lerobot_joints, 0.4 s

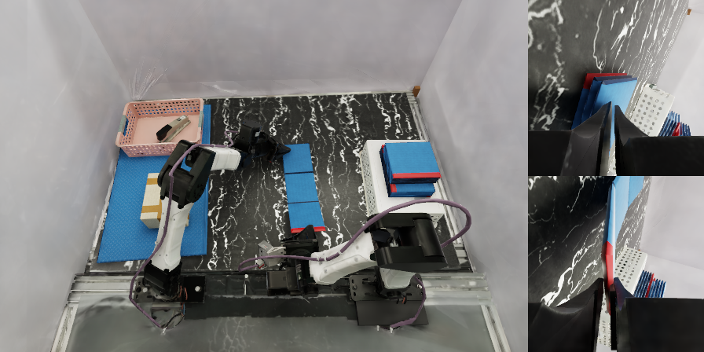R joints 92 94 39 -31 68 -3, 147 -94 85, 93 8 -37, 37 1 93, 8. L joints -29 132 80 18 17 -79, 473 -41 34, 57 -62 -54, 36 -40 84, 0. Camera -200 -12 960, 52 4 -85, 0 -100 -5
{"right_j1.pos": 92.5, "right_j2.pos": 94.0, "right_j3.pos": 38.7, "right_j4.pos": -30.7, "right_j5.pos": 68.3, "right_j6.pos": -2.8, "right_grip.pos": 9, "left_j1.pos": -28.8, "left_j2.pos": 131.9, "left_j3.pos": 80.0, "left_j4.pos": 17.6, "left_j5.pos": 16.9, "left_j6.pos": -79.2, "left_grip.pos": 0}

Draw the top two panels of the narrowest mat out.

{"right_j1.pos": 92.5, "right_j2.pos": 94.2, "right_j3.pos": 38.8, "right_j4.pos": -32.5, "right_j5.pos": 68.1, "right_j6.pos": -1.9, "right_grip.pos": 0, "left_j1.pos": -28.7, "left_j2.pos": 132.1, "left_j3.pos": 80.8, "left_j4.pos": 15.5, "left_j5.pos": 16.7, "left_j6.pos": -79.0, "left_grip.pos": 0}
